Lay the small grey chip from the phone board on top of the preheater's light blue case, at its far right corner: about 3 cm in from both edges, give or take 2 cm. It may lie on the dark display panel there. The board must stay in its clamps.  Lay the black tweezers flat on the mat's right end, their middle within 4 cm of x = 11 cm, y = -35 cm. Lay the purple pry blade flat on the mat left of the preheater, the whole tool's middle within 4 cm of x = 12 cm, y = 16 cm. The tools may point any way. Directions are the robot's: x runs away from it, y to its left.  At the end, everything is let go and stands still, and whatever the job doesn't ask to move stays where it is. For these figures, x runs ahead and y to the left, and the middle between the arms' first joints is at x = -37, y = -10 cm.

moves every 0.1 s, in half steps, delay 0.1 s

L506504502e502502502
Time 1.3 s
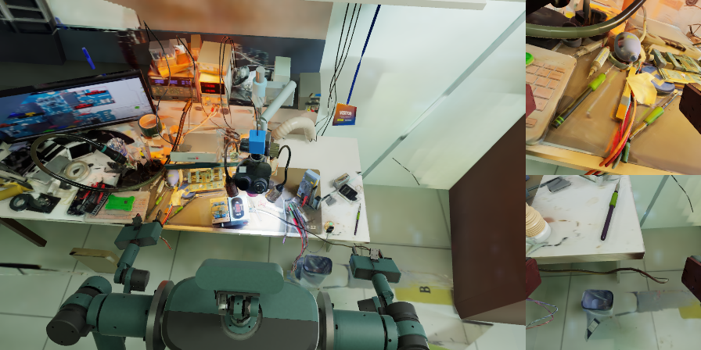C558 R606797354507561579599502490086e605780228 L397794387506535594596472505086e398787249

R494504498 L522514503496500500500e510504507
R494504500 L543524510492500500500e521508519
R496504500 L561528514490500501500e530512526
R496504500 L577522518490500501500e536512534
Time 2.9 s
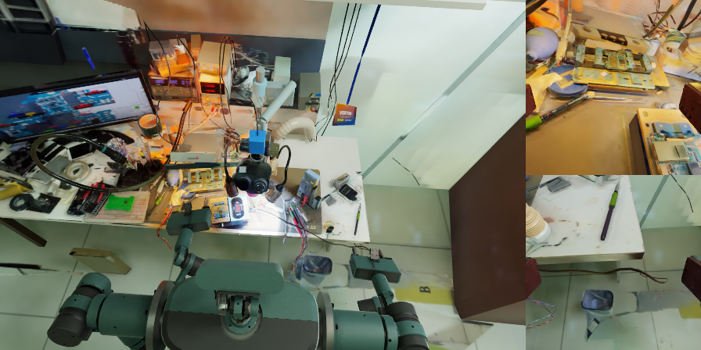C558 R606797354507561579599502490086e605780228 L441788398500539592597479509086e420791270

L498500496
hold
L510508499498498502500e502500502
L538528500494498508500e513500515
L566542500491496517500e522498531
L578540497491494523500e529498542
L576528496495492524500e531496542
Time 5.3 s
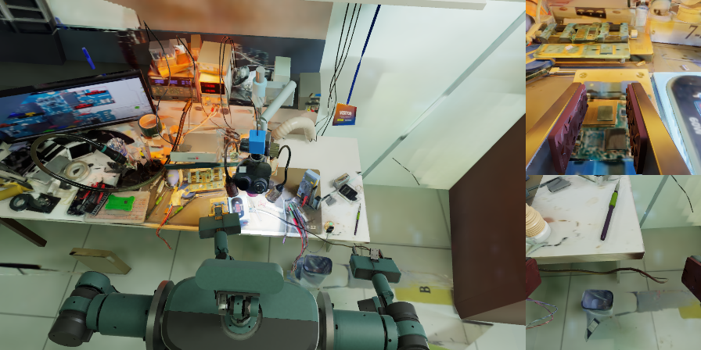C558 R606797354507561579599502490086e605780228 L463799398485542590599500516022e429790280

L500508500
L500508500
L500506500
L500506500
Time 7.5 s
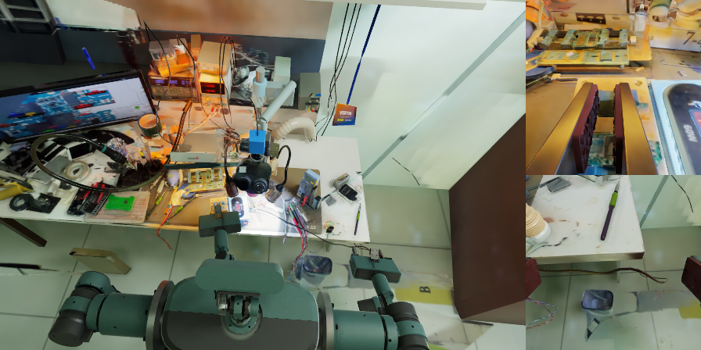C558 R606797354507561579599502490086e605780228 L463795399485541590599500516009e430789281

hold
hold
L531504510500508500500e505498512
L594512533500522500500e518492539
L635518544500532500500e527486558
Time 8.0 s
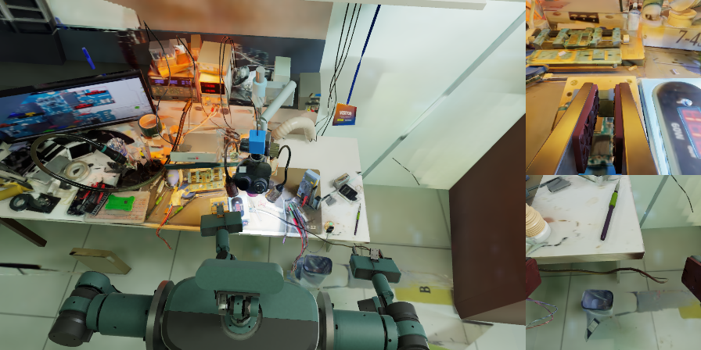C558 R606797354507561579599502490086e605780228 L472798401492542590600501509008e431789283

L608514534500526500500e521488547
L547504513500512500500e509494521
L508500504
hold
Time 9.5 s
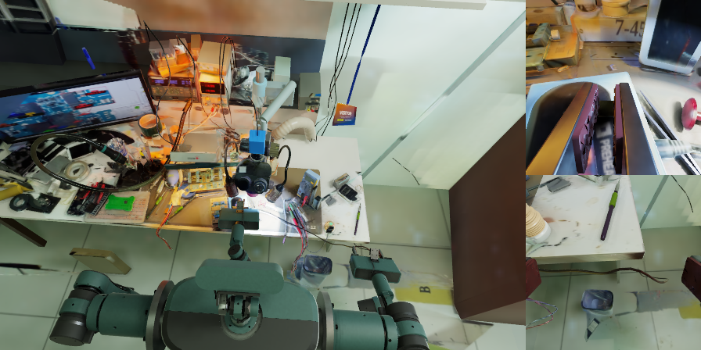C558 R606797354507561579599502490086e605780228 L486803407503542591600500497010e434787291

L500500500500498500507
hold
hold
hold
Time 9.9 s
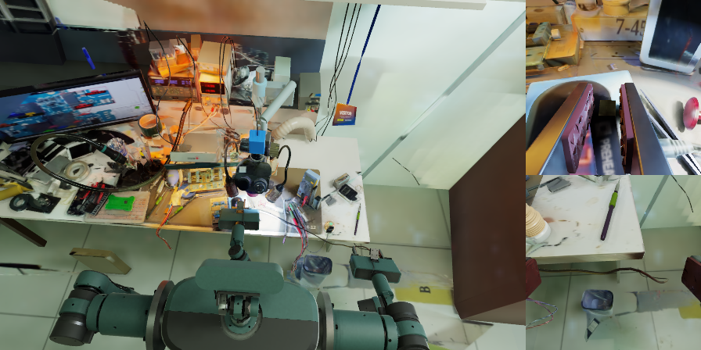C558 R606797354507561579599502490086e605780228 L486803407502542591600500497015e434787291

hold
L500490498
L500480496
L503476480
L506472466
L512470459490506495508
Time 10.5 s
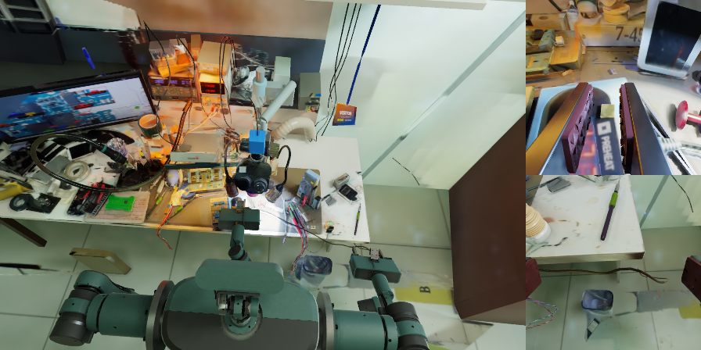C558 R606797354507561579599502490086e605780228 L487796402503543590600500496017e437786287

L516470457479512489508
L518468457475512485509e546476461
L520470459471512484506e554468467
L511482477483506489500
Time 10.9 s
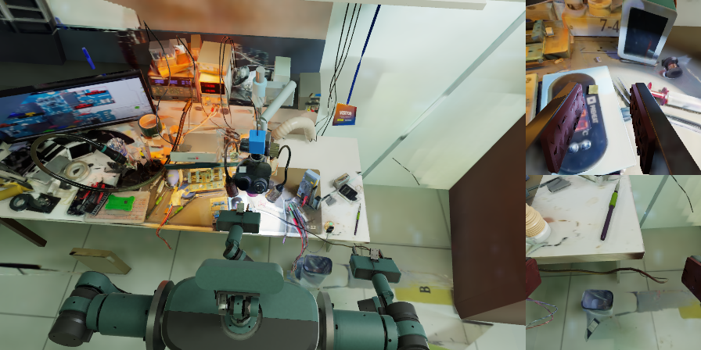C558 R606797354507561579599502490086e605780228 L491789394515557581599489489028e442783282

L504498494
hold
hold
hold
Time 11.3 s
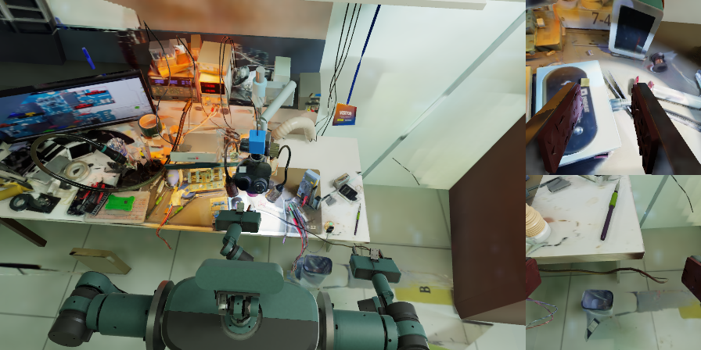C558 R606797354507561579599502490086e604782232 L491789394516558580599488489028e444782281

R501510512498502500500e495510516
R504534540494510500500e483534555
R502550576492516498500e470552598
R500550602492520498500e462556632
R494536609492520498500e458546643
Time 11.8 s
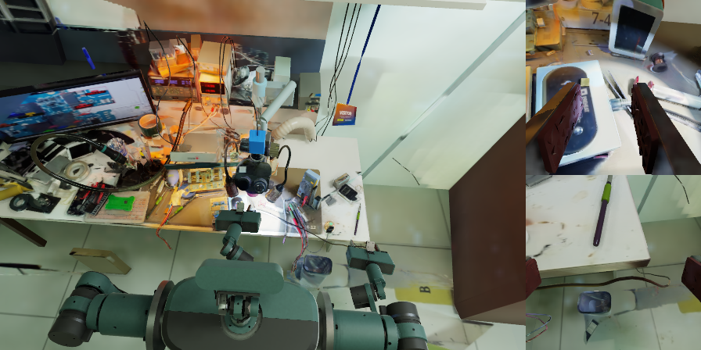C558 R607807368515565574598501479086e600788246 L491789394516558580599488489028e444782281

R490522595492516498500e463528626
R492502565496510500500e479514585
R495500524e492504533
R498496506
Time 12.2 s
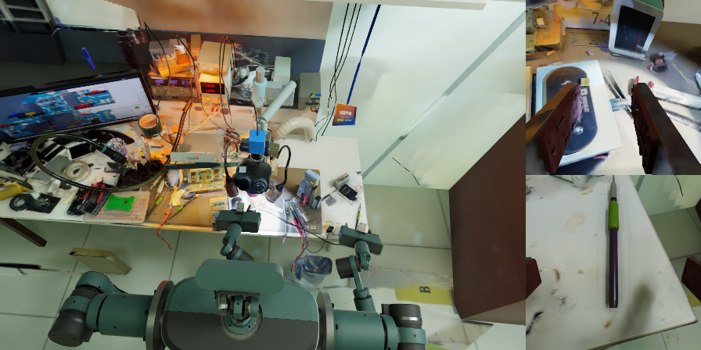C558 R605809382521568570596500471086e595793265 L491789394516558580599488489028e444782281

hold
hold
hold
R500504500500500500460
R500506500500500500460
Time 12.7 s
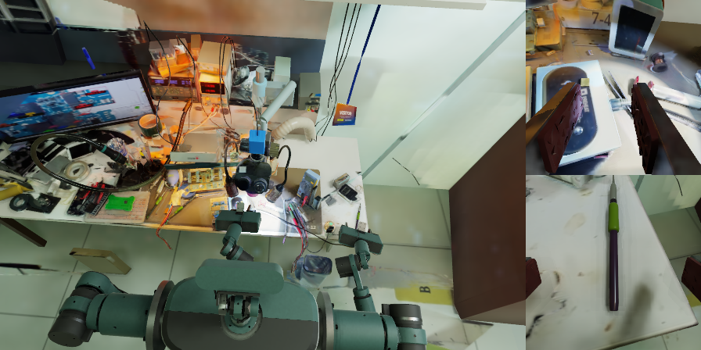C558 R605809382521568570596500471071e596793265 L491789394516558580599488489028e444782281

R500506502500500500460e524498499
R502506502500500500467e530498500
R502506500500500498480
R500504500500500500493
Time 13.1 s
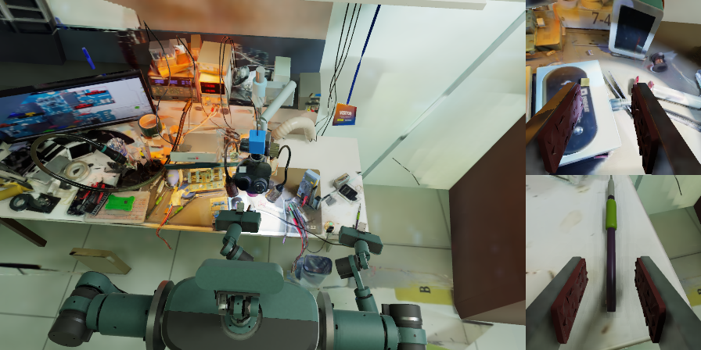C558 R606811382522568570596499471023e598793265 L491789394516558580599488489028e444782281

R500504502
R502504502
R502506500e516498499
R500506500e516498499
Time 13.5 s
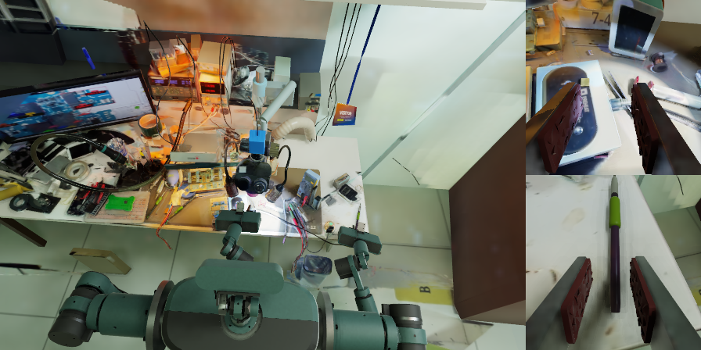C558 R606812382522568570596500471022e599793265 L491789394516558580599488489028e444782281

R502506502
R502506502
R500506502
R500506502
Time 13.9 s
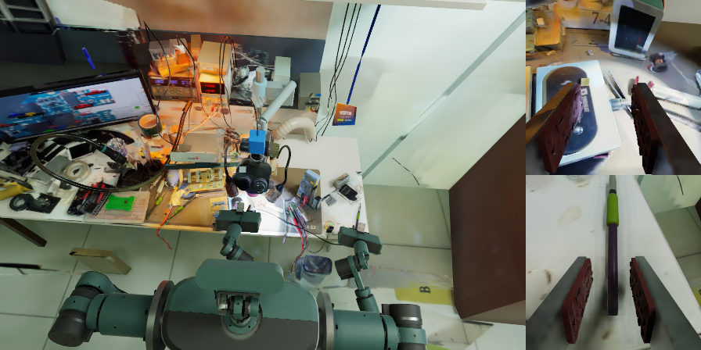C558 R605813383521568570596500471022e601792265 L491789394516558580599488489028e444782281

R502506500
R502506500
R500506502
R500506502
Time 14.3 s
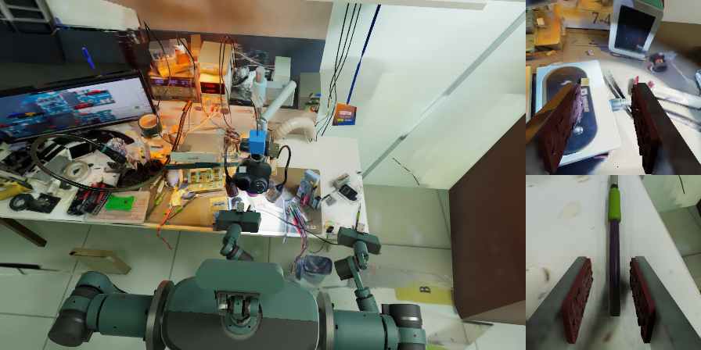C558 R605814383521568570596500471022e601792264 L491789394516558580599488489028e444782281

R500506500
R502506500
R502506500
R500506500
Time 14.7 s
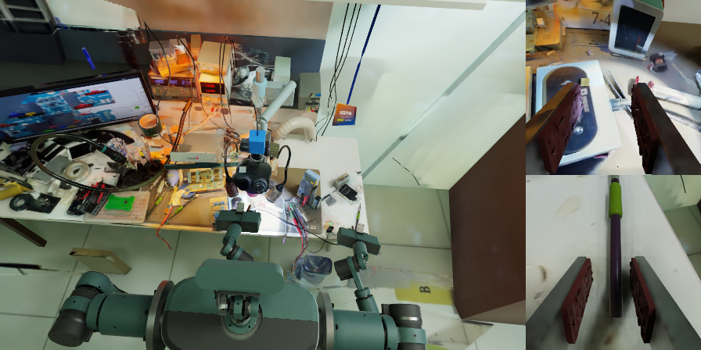C558 R605815383521568570596500472022e601792264 L491789394516558580599488489028e444782281

R500506500
R500506500
R500506500
R500506500
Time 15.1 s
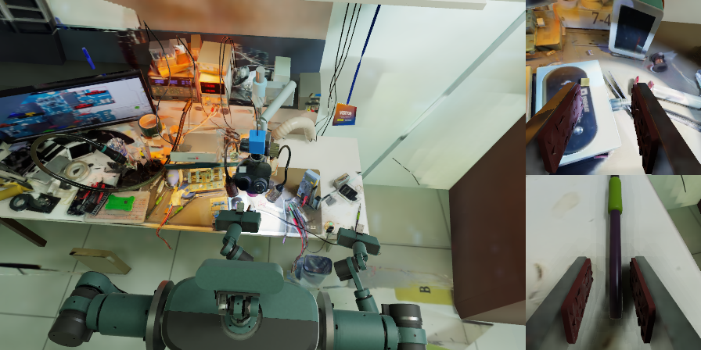C558 R605816383521568570596500471022e601792264 L491789394516558580599488489028e444782281

R500500500
R500500500
hold
hold
R500500500500500500479
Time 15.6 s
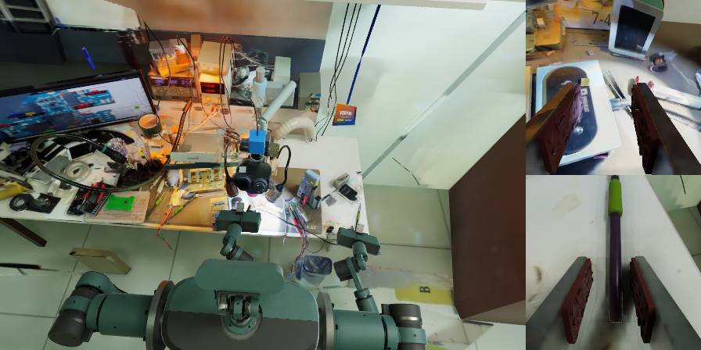C558 R605816383521567571596500472021e601792263 L491789394516558580599488489028e444782281

R500500500500500500479
R500502498500500500493
R500502500500500500494
R500500500500500500494
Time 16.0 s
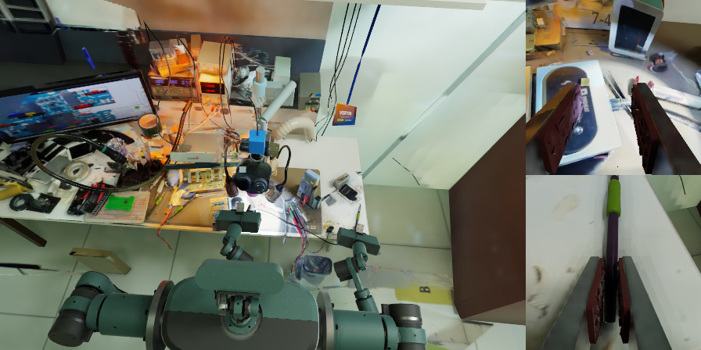C558 R605816383521567571596500472007e601792264 L491789394516558580599488489028e444782281

R500500500500500500494
R500492500
R500480498
R494460494508498502494
R489444491514496503494
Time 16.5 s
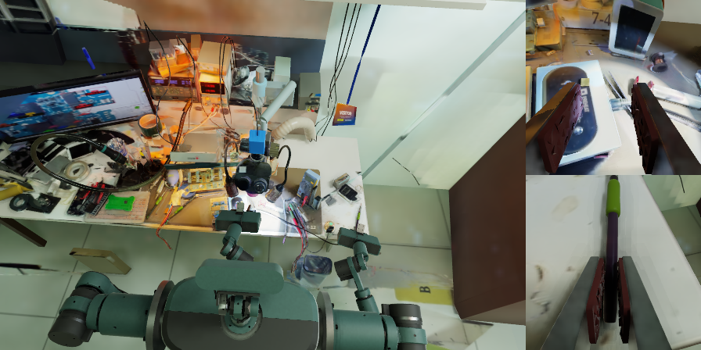C558 R605812382520567572596501471007e601792262 L491789394516558580599488489028e444782281

R489442485516494505494
R487440481518494505494
R487452483518494505494
R489466485516494505494
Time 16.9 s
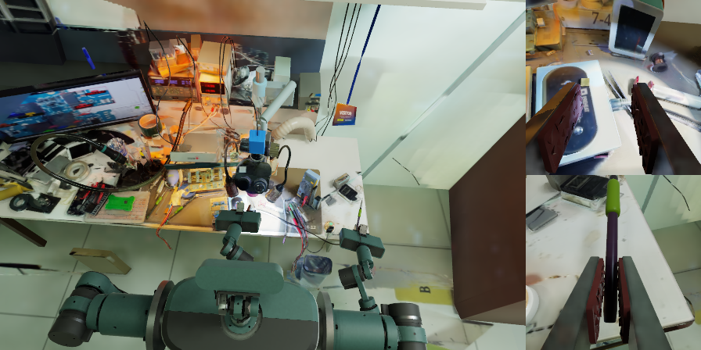C558 R602800378514556582597509478007e602791255 L491789394516558580599488489028e444782281

R495484490508498502494
R500498496
hold
hold
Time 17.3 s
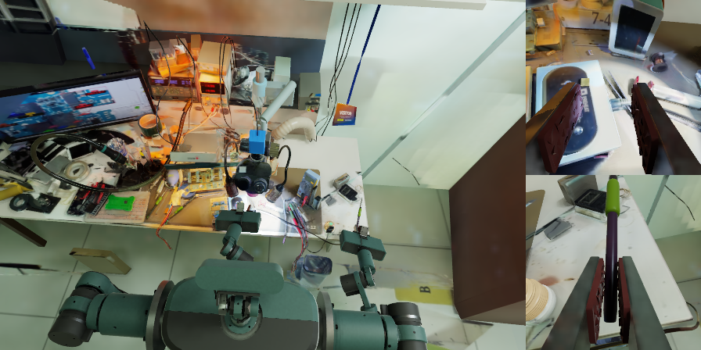C558 R602798377513554583597510478007e602790252 L491789394516558580599488489028e444782281

hold
R494490508504496496494e510500503
R478472527511482483494e531498512
R453452547522466467494e557494523
R425442552529452454494e580486531
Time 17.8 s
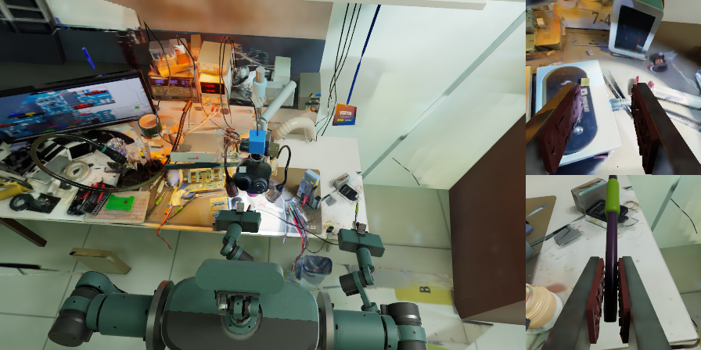C558 R594791385506542591600494497007e612788255 L491789394516558580599488489028e444782281

R398448542533442444494e594478537
R381468521532434438494e605466540
R375500493528428436494e605456540
R386534467522430439494e596450534
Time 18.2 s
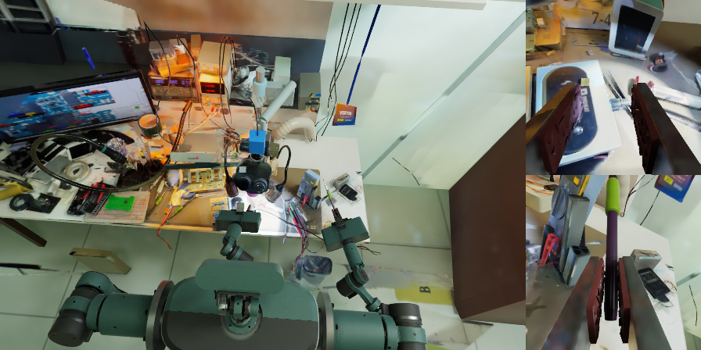C558 R568787387473525593577447537007e631781262 L491789394516558580599488489028e444782281

R409560445517434443494e586446529
R434574434511442453494e571450522
R460568440506456466494e551458513
R482544461503474478494e529476508
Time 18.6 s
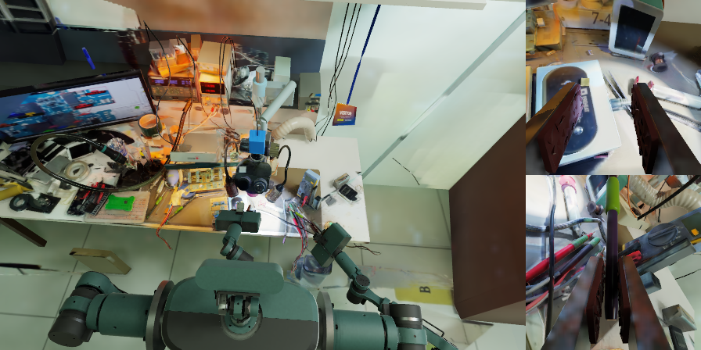C558 R555799376449531580540426554007e643774267 L491789394516558580599488489028e444782281

R497516486500492492494e510490503
hold
hold
hold
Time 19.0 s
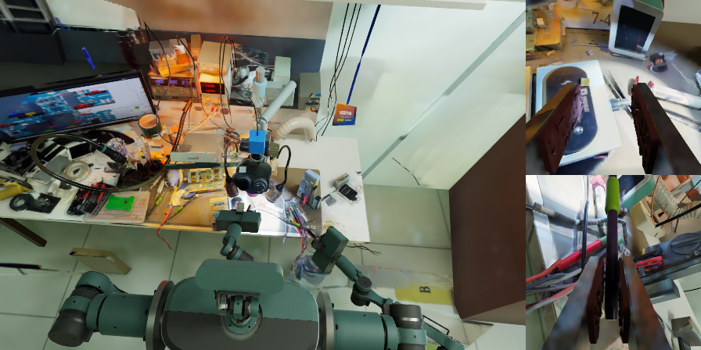C558 R554801374447533578536425555007e646771267 L491789394516558580599488489028e444782281

hold
L502500500e500500502
L508500500500506504500e500500504
L516500499502512508500e500500506
L522500499503518512500e498500508
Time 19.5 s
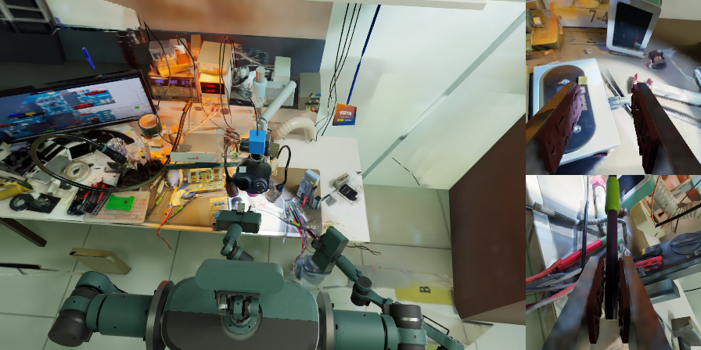C558 R554801374447533578536425555007e646771267 L493790393518558579598493483028e444782282

L528500498503522516500e499500512
L536498496505526518500e499500514
L540498496505532522500e497502516
L544500493507534524500e497502520
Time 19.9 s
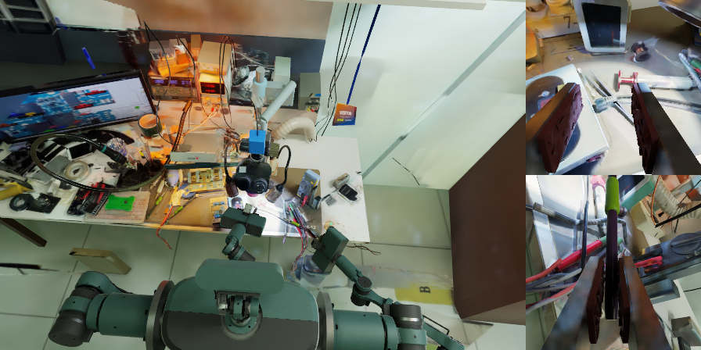C558 R554801374447533578536425555007e646771267 L500790393525559577593506464028e444782284

L548498491510536525500e497502518
L549500489510540527500e497500520
L549500489512542527500e497500522
L549500487514544529500e495500522
